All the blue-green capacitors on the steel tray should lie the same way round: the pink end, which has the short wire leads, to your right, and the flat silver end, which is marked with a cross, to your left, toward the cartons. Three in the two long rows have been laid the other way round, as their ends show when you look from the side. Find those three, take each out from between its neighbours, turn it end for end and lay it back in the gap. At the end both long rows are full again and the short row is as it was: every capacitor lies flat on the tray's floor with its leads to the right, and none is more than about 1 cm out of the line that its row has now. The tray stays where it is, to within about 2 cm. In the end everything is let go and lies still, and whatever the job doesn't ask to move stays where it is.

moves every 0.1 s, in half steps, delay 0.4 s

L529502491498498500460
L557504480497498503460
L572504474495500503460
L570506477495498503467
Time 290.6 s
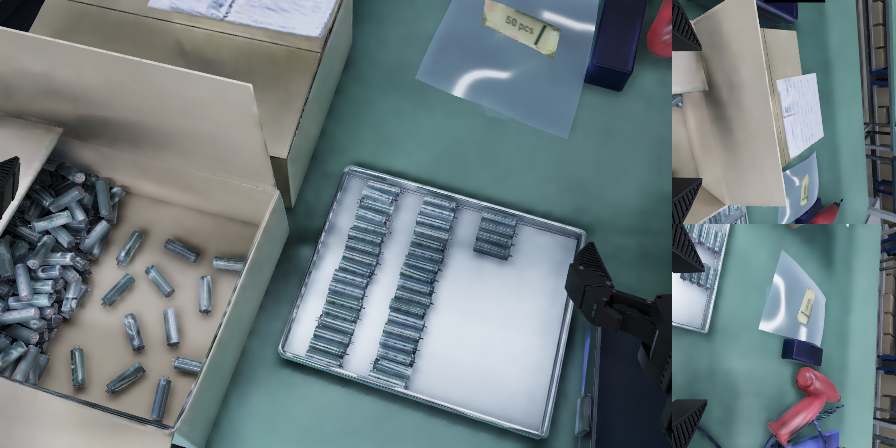C563 R575659325507559581600500492108e565652204 L432631337541559569587499450108e367619230

L570510475495498503482
L571512470492500502491
L573514470492500502500
L571514472493500504500
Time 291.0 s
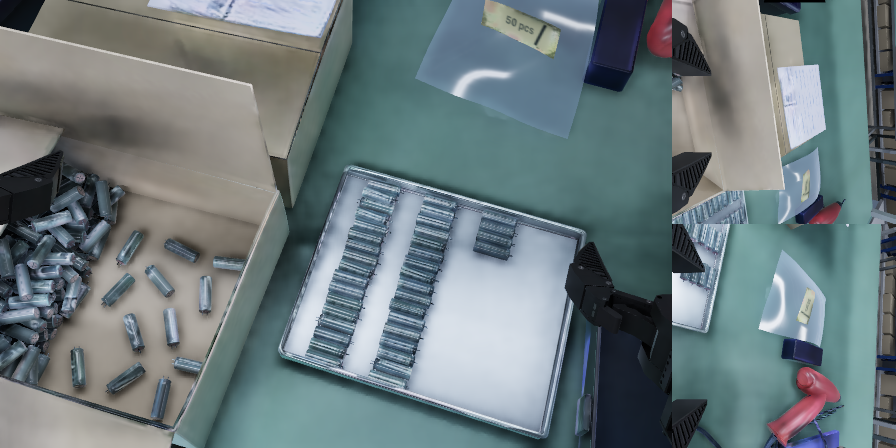C563 R575659325507559581600500492108e565652204 L444631334537562569588499453064e365615235

L573514470493500504500
L571514470493500504500
L572516468492500502500
L569516471495498503500
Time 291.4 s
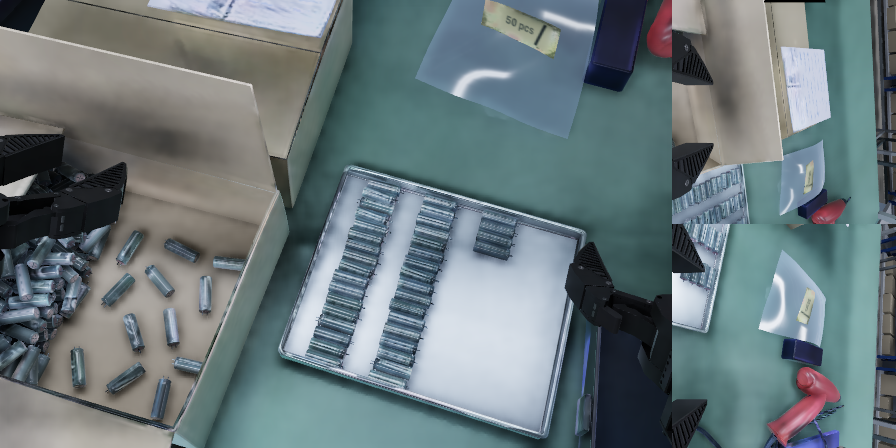C563 R575659325507559581600500492108e565652204 L458632329535565567589498455056e362605247

L567518469495498503500
L568522467493500504500
L566522467491500506500
L567522469491500506500
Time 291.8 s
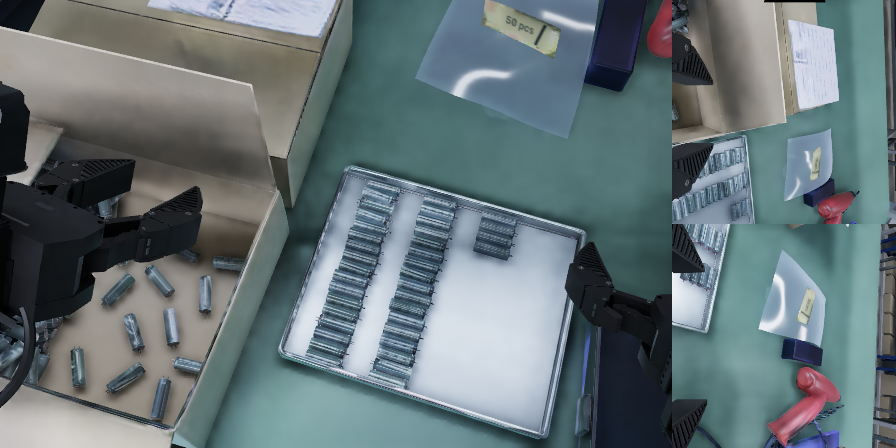C563 R575659325507559581600500492108e565652204 L472633325533567566591498458056e366588267

L569520473495500503500
L566520476495498503500
L566524474492498502500
L568526475494498501500
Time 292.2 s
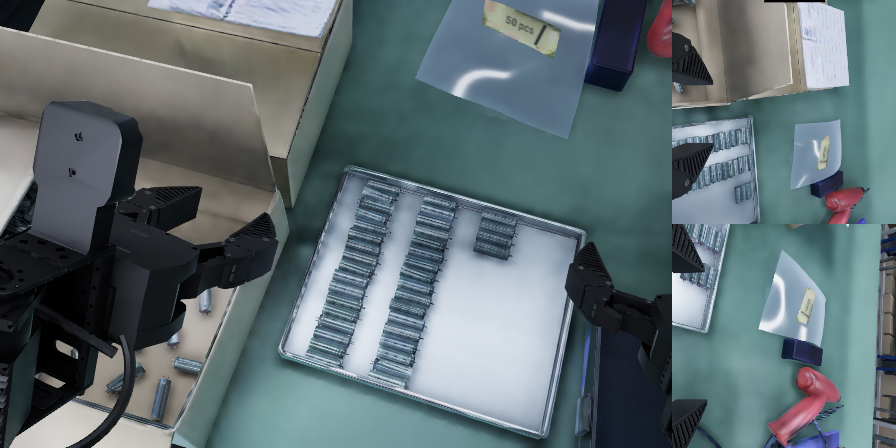C563 R575659325507559581600500492108e565652204 L486637319530571563591498459056e382569290

L566528476495498503500e623498546
L564534476495498503500e620500534
L559536481496496501500
L555542480494496501500
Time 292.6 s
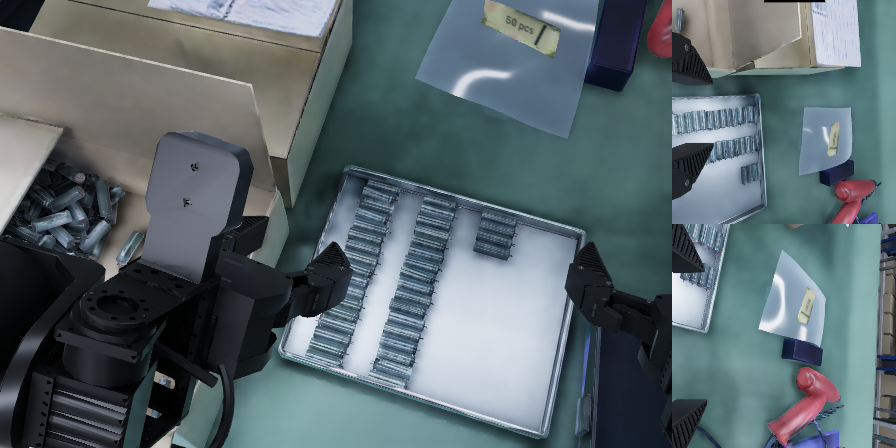C563 R575659325507559581600500492108e565652204 L499641315527574561592499461056e405565305

L549552482493496504500e593516508
L542560486495496503500e587514503
L534560489497498503500
L521570493495498503500
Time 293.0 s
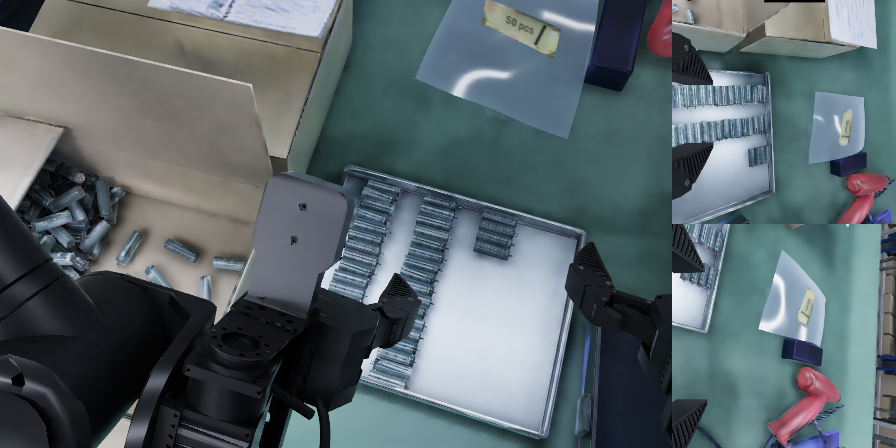C563 R575659325507559581600500492108e565652204 L510647311525576560593499463056e425567311

L513574495493496504500
L507576496493496504500
L505570497495496503500e528542497
L500562500497496503500e522538497
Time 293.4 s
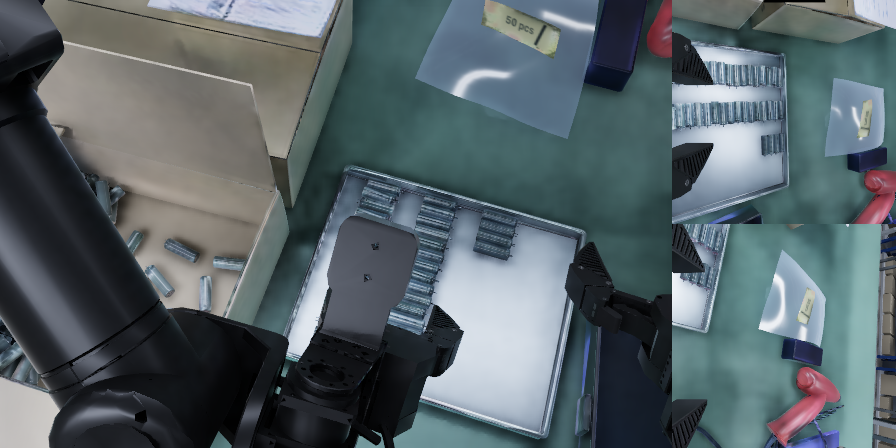C563 R575659325507559581600500492108e565652204 L519660308522579557594499465056e441573312

L498552500
L498544500496498501500
L498536499
L498522500
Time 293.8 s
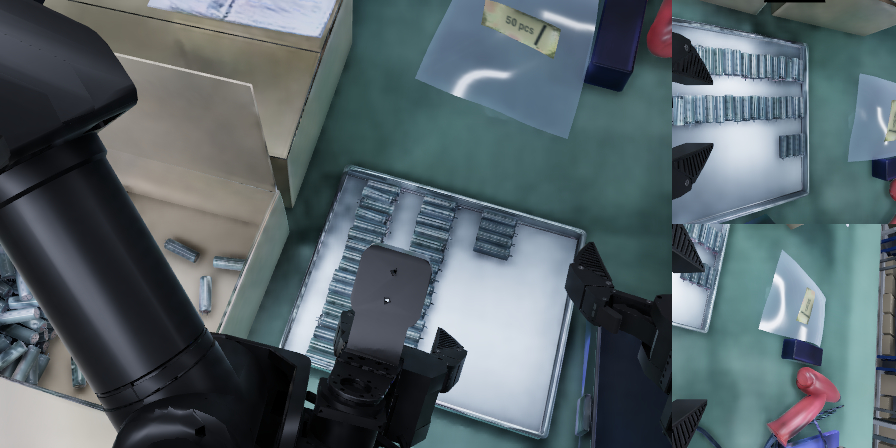C563 R575659325507559581600500492108e565652204 L520674307519582554594500467056e446581312

L500518498
L500516500
L500518498
L500516500e494522499
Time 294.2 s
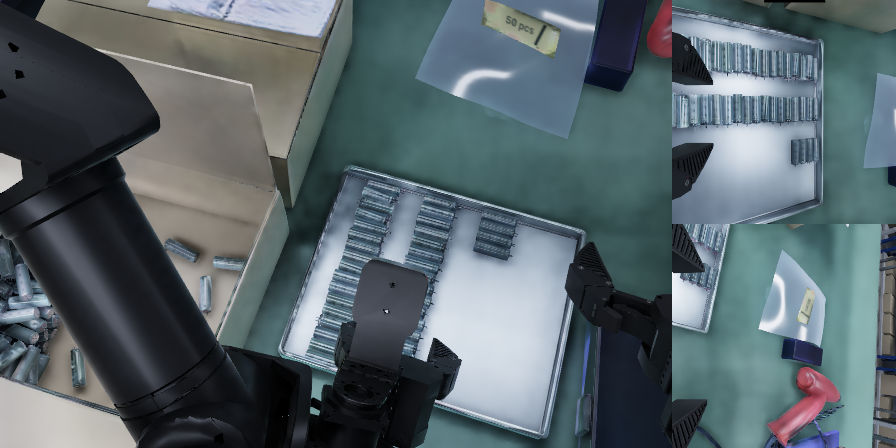C563 R575659325507559581600500492108e565652204 L520680307518583553595500468056e448586311

L500510498e490520500
L496510501
L500512502
L500512502
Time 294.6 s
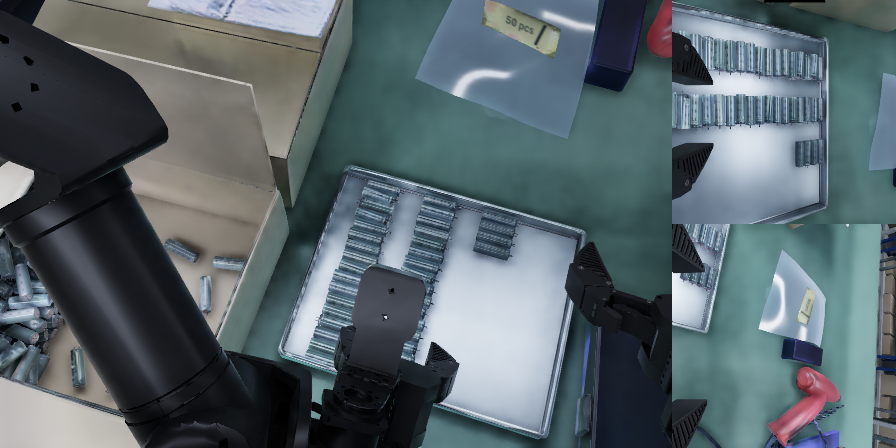C563 R575659325507559581600500492108e565652204 L520683307519583553595500468056e448588311

L500508500
L500504498
hold
hold
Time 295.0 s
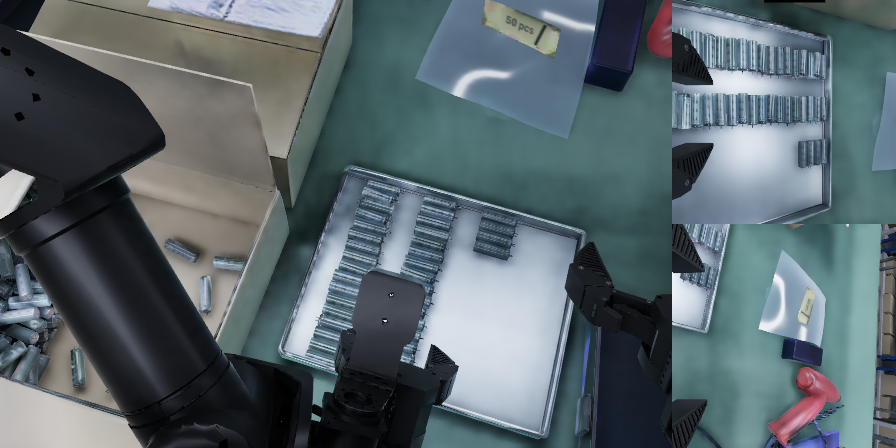C563 R575659325507559581600500492108e565652204 L520685308518583553595500468056e447591311

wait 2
L498518499500498502500
L496534499499496502500
L494536499
L496528501
L498520500e489530497
L500516500e487530497
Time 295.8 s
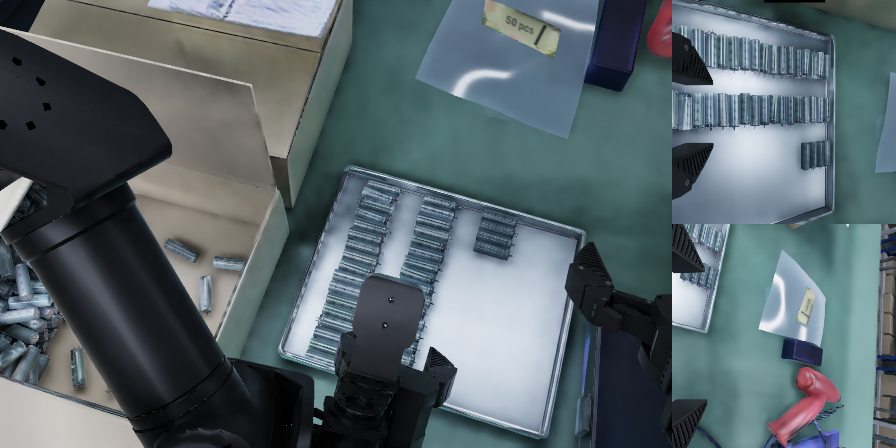C563 R575659325507559581600500492108e565652204 L520689307517583553595500469056e448594310

L498512500
L500506502
L499502502502498500473
L500502502502500500473
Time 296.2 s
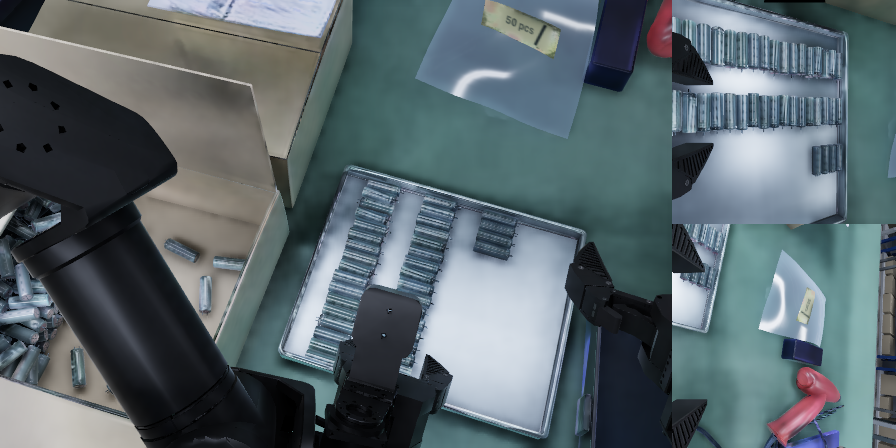C563 R575659325507559581600500492108e565652204 L519693307517583553595500469056e448598310

L498502500500500500480
L498502500498500500491
L498502500498500500491
L498502500500500500491
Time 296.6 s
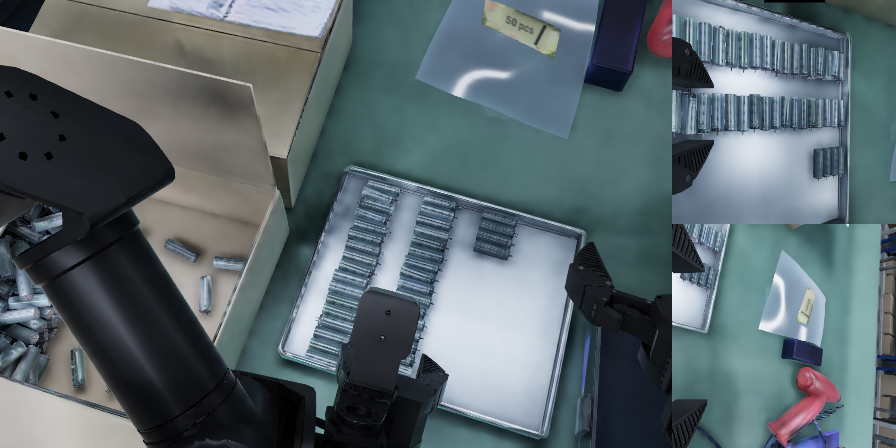C563 R575659325507559581600500492108e565652204 L519694307517583553595500470044e447600310

L498498500
L498496500
L499490502
L499484504
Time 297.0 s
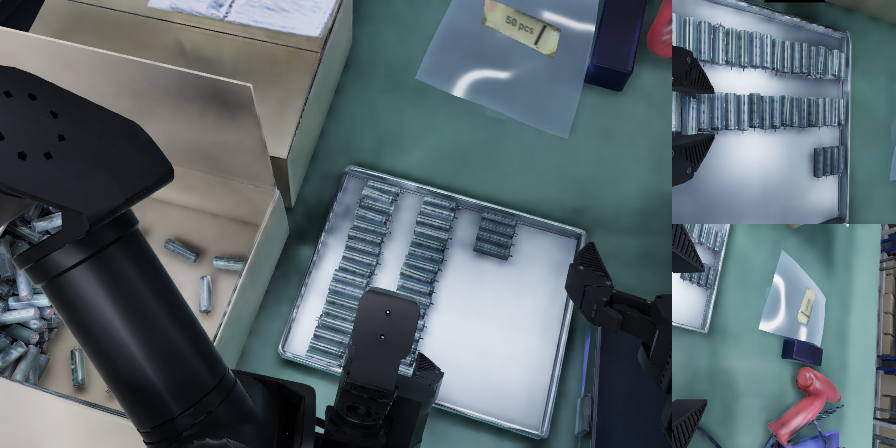C563 R575659325507559581600500492108e565652204 L520694307517583553595500470039e447600310

L501476506e484496504
L503472503e484494504
L502468501484498504490
L500464502467500510490
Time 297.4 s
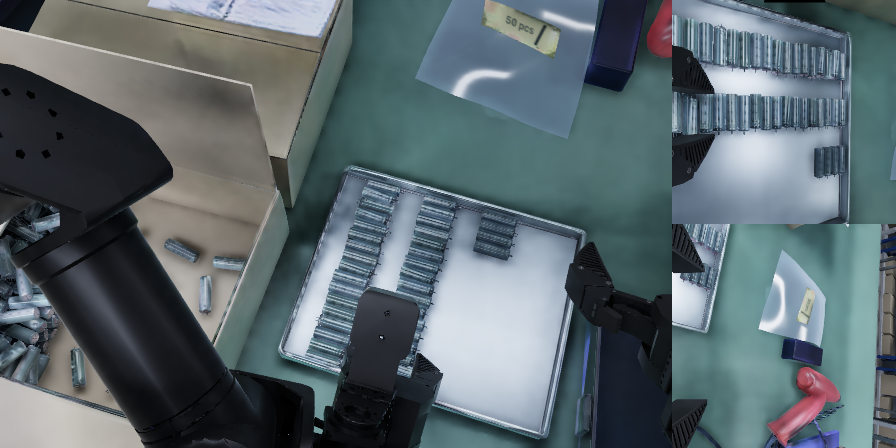C563 R575659325507559581600500492108e565652204 L519693307517583553595500470039e446599310

L505462497468500506490
L504472483476500504490
L497490472481500505490
L501490485488500501490
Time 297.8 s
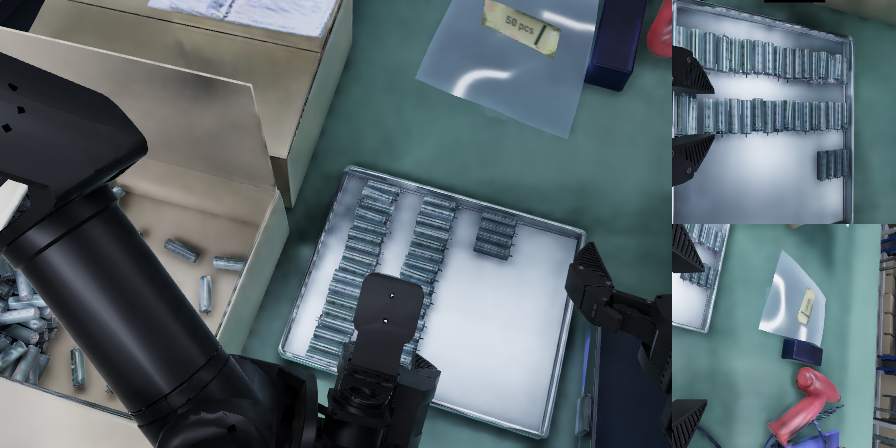C563 R575659325507559581600500492108e565652204 L518689306512590542595502470039e442595311

L501494498499542513490
L501496504508582525490
L500492516513598530490
L500492516513604530490
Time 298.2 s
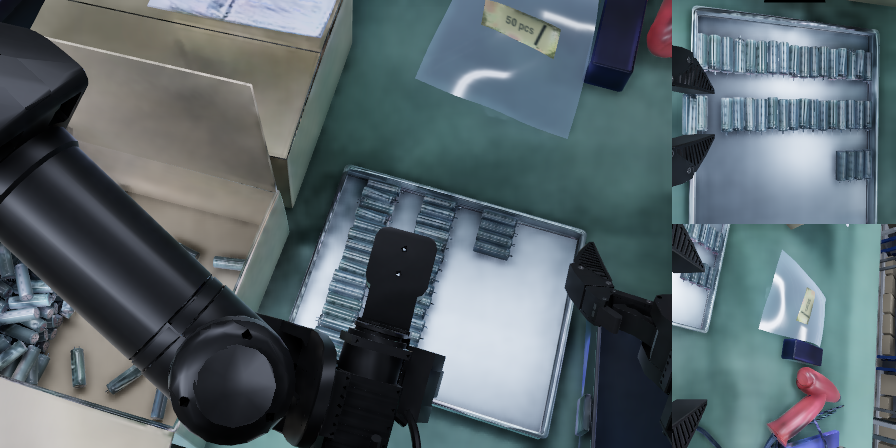C563 R575659325507559581600500492108e565652204 L517686302509595528595500470039e438588312

L499492521514604532490
L499492521514602532490e558464484
L500492516514604532490e550488486
L505494505512602530490
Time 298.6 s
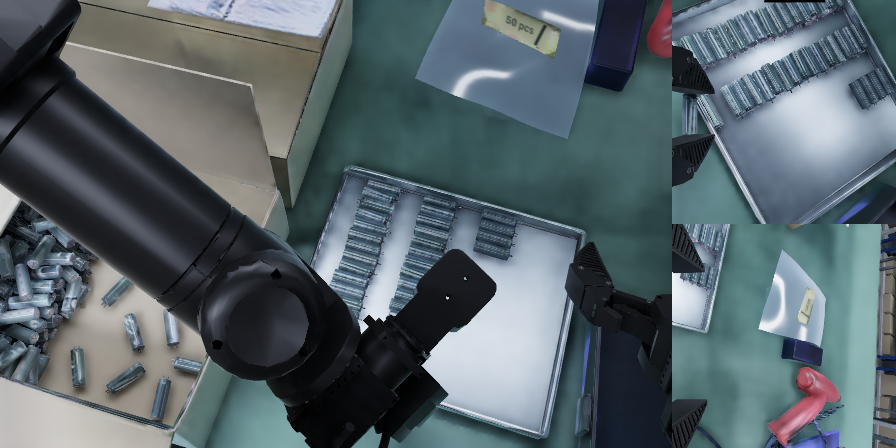C563 R575659325507559581600500492108e565652204 L518686300510596526552517416039e443576312

L506494499511600528490
L504492501511598528490e528484487
L498496499509588527490e518482489
L499498494506582525490
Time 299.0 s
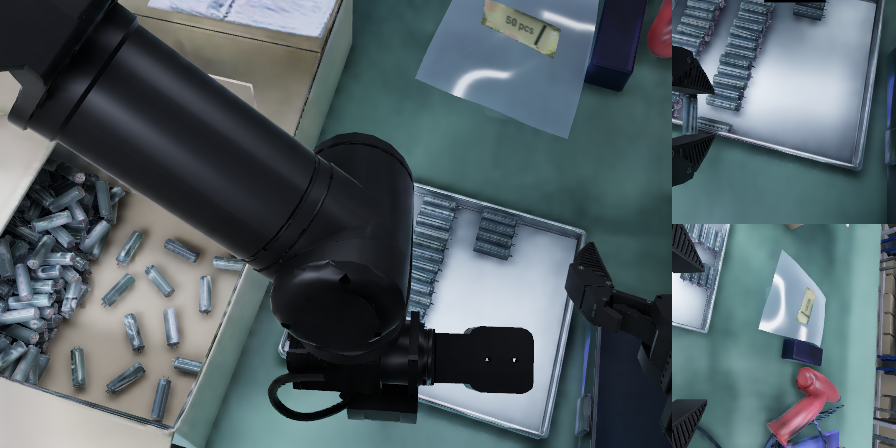C563 R575659325507559581600500492108e565652204 L517686302509596528474529408039e454568308

L493500496508578525490
L490500502510574522490e494490499
L491502498508572523490
L492500500506570523490
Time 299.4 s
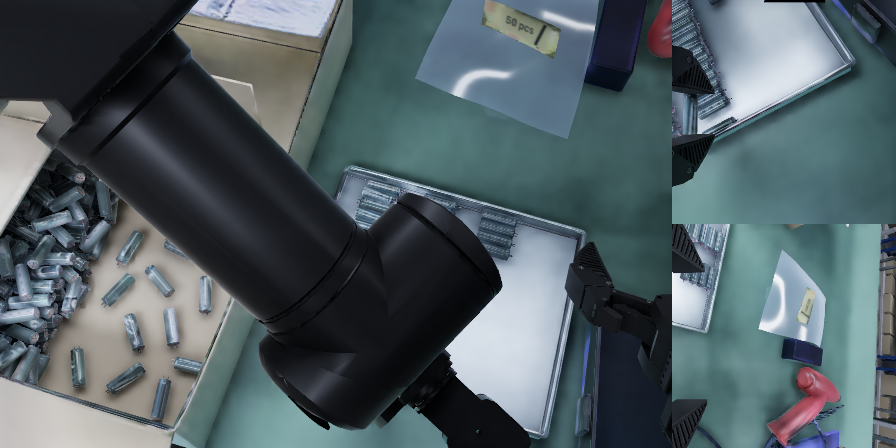C563 R575659325507559581600500492108e565652204 L518686303510596528424525440039e459565306

L495498503508572523490e492496502
L496500507508572523490
L495508505487540515490
L498510509470510512490e463544524
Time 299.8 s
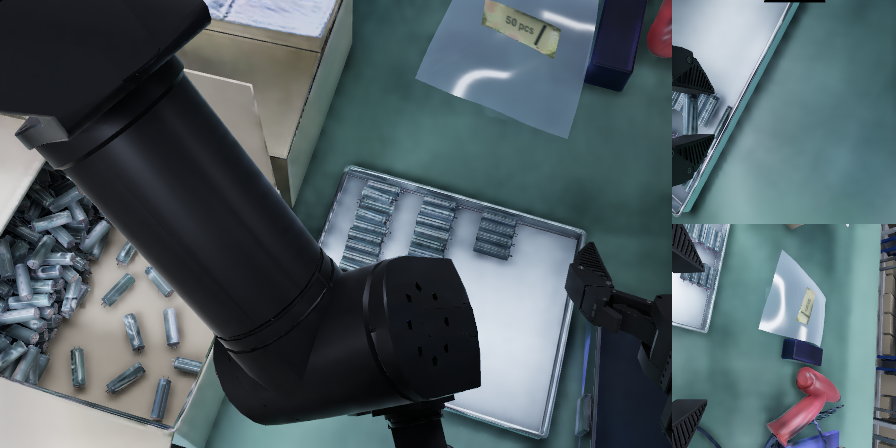C563 R575659325507559581600500492108e565652204 L518686302509596528401512492039e459562305

L504510516467496510490e458564529
L509514504469496508490
L511510501476498504490
L506508507479498505490e488560511
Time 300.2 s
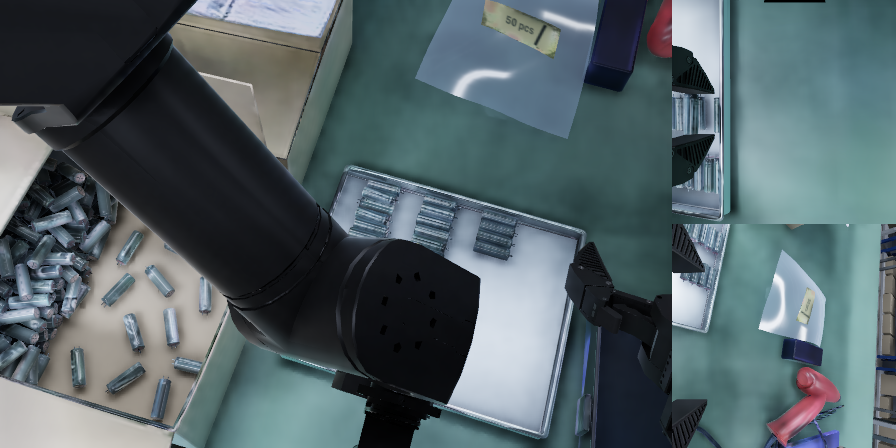C563 R575659325507559581600500492108e565652204 L516687302504598517405499531039e457564306

L503510505473498509490e490576509
L509512502474496504490
L509506504488498501490
L506500501
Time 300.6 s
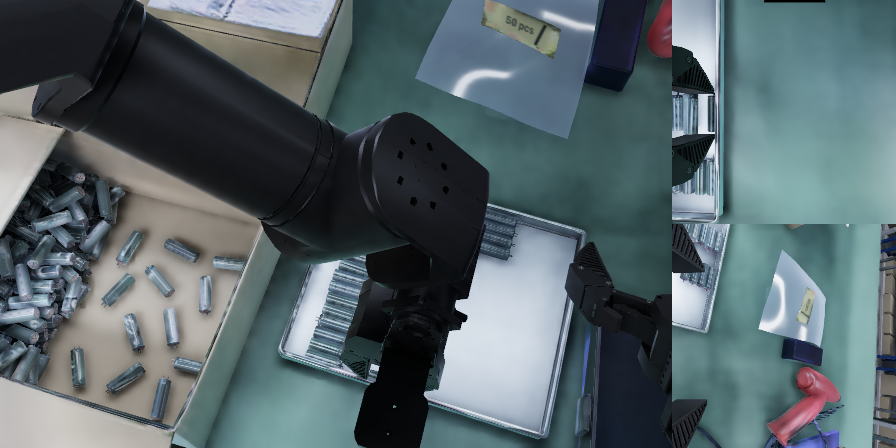C563 R575659325507559581600500492108e565652204 L516689302498600498405498531039e454574309

L504498499
hold
hold
hold
